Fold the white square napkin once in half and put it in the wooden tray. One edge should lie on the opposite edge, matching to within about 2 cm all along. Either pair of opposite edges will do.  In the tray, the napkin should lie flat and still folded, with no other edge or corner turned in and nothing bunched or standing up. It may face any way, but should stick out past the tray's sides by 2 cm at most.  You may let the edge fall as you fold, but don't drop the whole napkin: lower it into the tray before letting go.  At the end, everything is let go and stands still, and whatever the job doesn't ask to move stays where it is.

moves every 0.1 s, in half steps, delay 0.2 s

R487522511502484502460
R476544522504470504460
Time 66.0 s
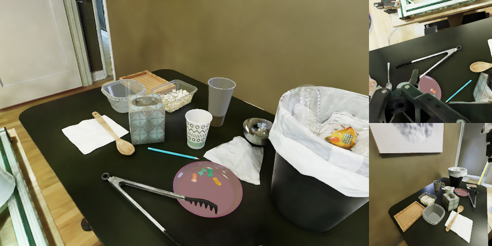C535 R456517359491595470451522585089e368443305

R465564534507456505460
R458574538509450505460
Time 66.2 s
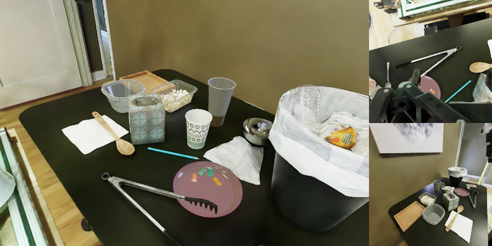C535 R455518360491595470449521583081e368443305

R454574539511448505467
R453572537513446505477
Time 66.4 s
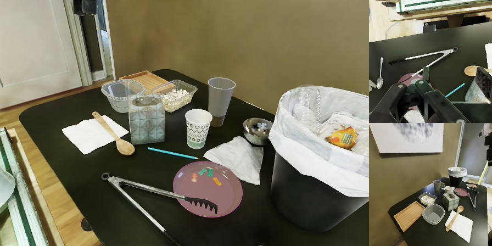C535 R453523362493595470440520578059e369443304

R453570535515446505487
R453570535515446505500
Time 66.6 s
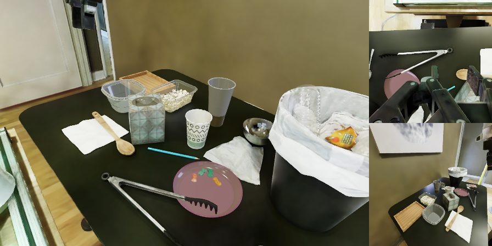C535 R450529366495595471430517570038e370443302

R453570535515446505500
R453570535513446505500
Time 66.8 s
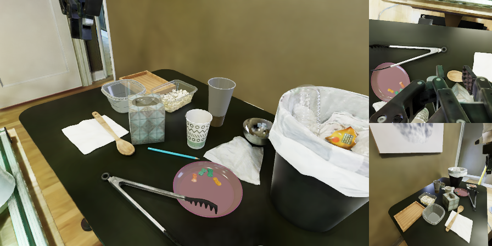C535 R447534368497596472421515560031e371443300

R455570535513446505500
R455570535513446505500
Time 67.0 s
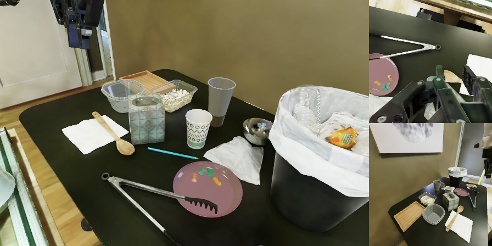C535 R444540371499597474414512550031e371443298

R455570537513446507500
R456572538513446507500
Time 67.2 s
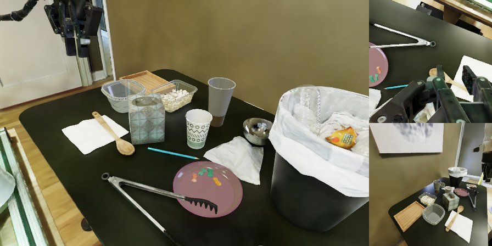C535 R441545374501597476408510538031e373444297

R456572540513446507500
R456574540511446507500
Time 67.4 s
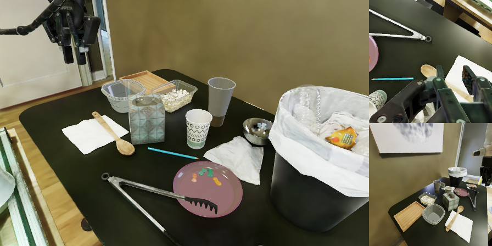C535 R438550376502598479404508526031e374443296

R456574540511446509500
R456576542509446509500
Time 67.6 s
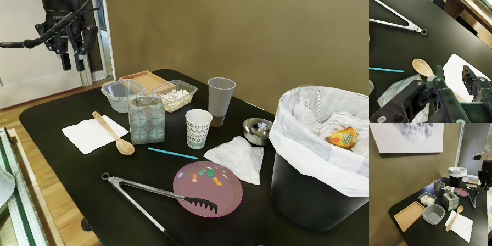C535 R435556379504598482401506513031e376443295

R456576542509446509500
R458576542509446509500
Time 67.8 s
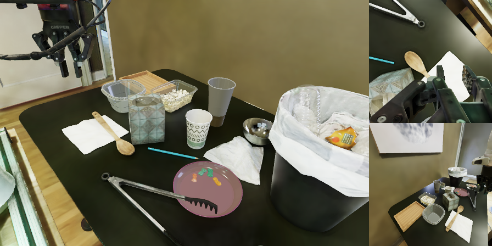C535 R431561382505599485400505499031e379442296

R456576542509446509500
R456576542509448511500
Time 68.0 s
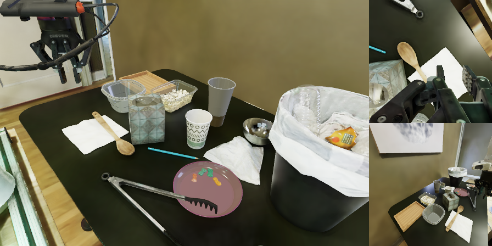C535 R428566385506599487401504486031e382440299

R456576542509448511500
R458578542509448511500
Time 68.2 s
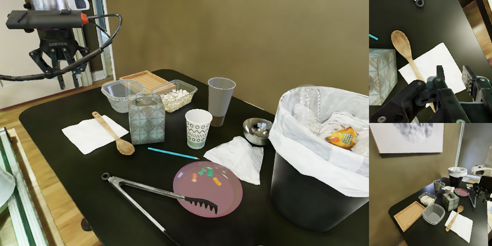C535 R425572388506599490404503473031e386439303

R462574540507450509500
R465568538505456510500
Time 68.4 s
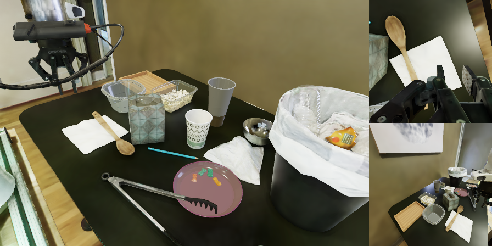C535 R422577391505600493408502461031e389437308

R471558533505462508500
R482538526505474506500
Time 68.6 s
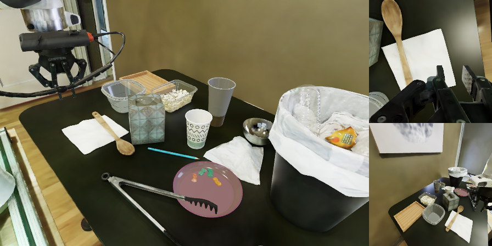C535 R420581393504600495412501452031e392436313

R488530523505478506500
R490522525504482504500
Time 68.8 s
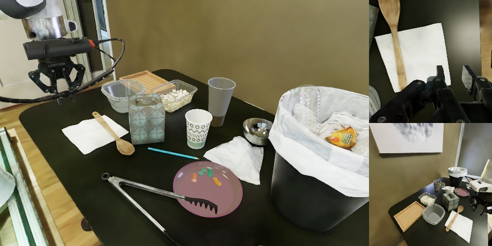C535 R416587395503600497419500442031e395436320

R492520525504482504500
R492518525502484504500
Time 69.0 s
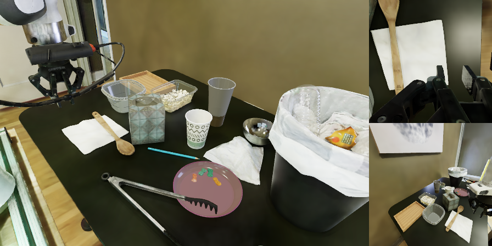C535 R415589395502600497422500438031e396435324

R492518523502486504500
R494516523502488504500
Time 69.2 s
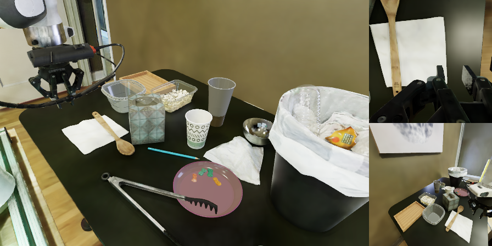C535 R414590396502600498424500435031e397436327

R494516523504488504500
R496514520504488504500
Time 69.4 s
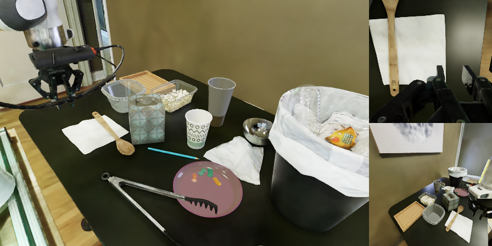C535 R414592397501600498426500432031e398436329

R498510518504490502500
R502506516502494502500
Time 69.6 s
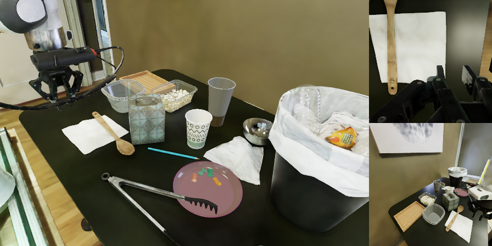C535 R413593398501600499428500431031e398436331

R503502514
R503498514
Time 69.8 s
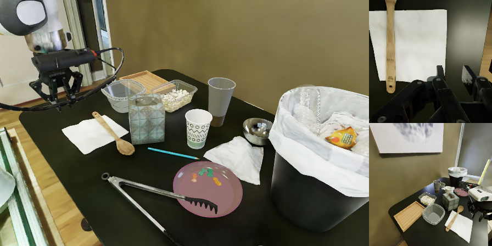C535 R412594398500600499429500429031e399436333

R503498514
R503498512
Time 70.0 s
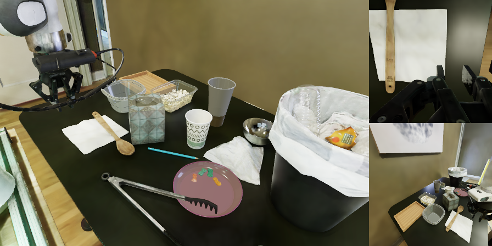C535 R412594398500600499430499429031e399436333

R503498510
R503500506
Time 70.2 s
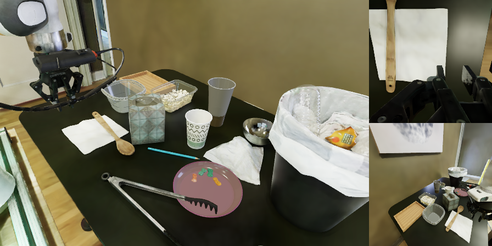C535 R412594399500600499430500429031e399436333

hold
hold
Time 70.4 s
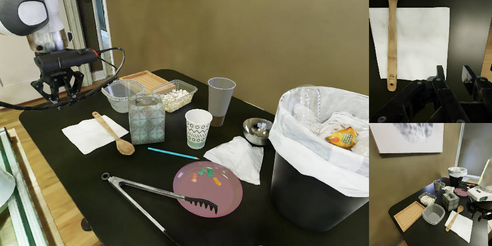C535 R413594399500600500430500428031e399436334

hold
hold
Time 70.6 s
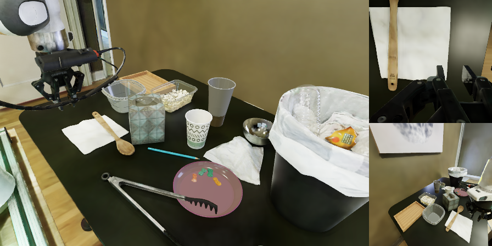C535 R413594400500600500430500428031e399436334

hold
R500528496
R499558494
R497574490
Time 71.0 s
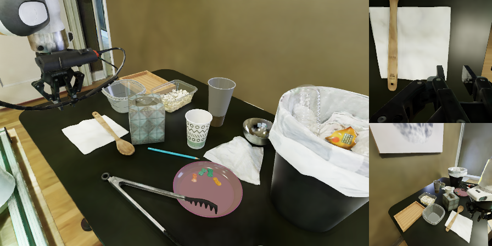C535 R413594400500600500430500428031e399436334

R496594484498498500500
R496604484
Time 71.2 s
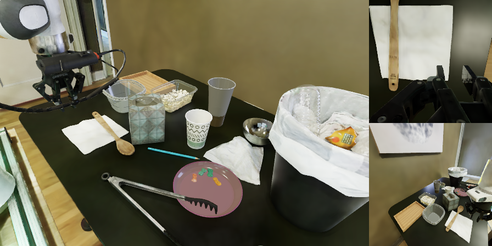C535 R413597400500600501430501428031e400437339

R495596488
R493590493
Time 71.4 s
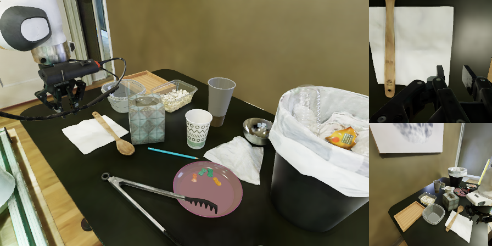C535 R413603399500600501430501428031e402439347

R496580498498498500500
R496568500
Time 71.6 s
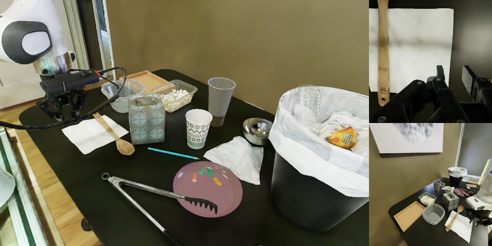C535 R413609397501600501431501428031e404443356

R496558500
R496540502
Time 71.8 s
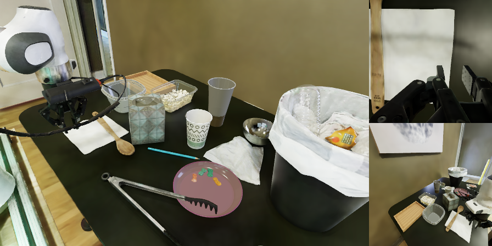C535 R413615397501600501431501427031e405447363

R496532502
R496526504
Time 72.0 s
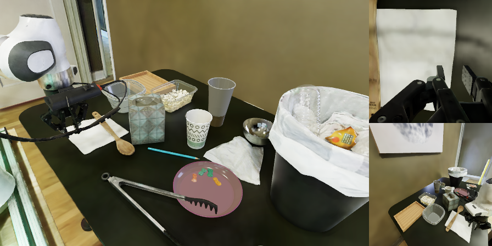C535 R413619397501600500431501427031e407450369

R496522504
R496522502
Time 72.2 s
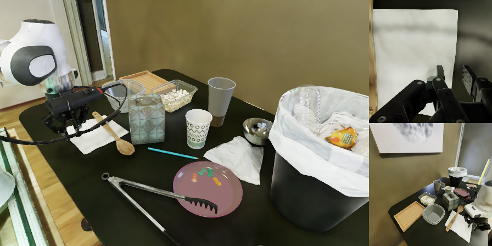C535 R413621397501600500431501427031e407453372

R494522503
R494522501
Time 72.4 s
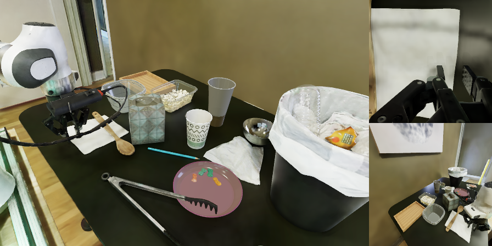C535 R413623397501600500431501427031e408454374

R494518501
R494512501
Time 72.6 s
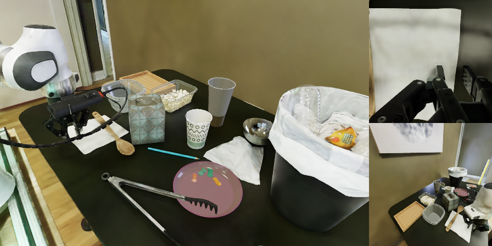C535 R413624397501600500431501427031e408456375

R494506503
R494502503
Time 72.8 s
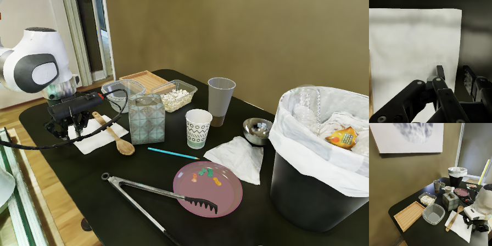C535 R413626397501600500431501427031e408457377

R494502503
R494502503
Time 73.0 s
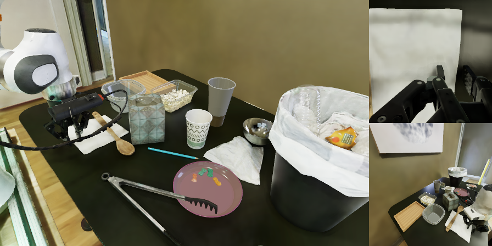C535 R413626397501600500431501427031e408458377

R494502503
R496502502
R496502500
hold
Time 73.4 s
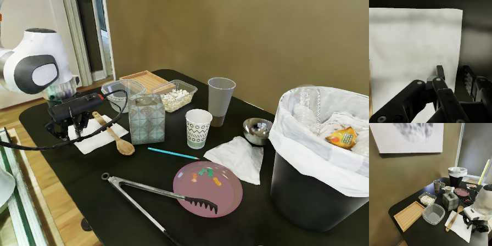C535 R413626397501600500431501427031e409458377

hold
hold
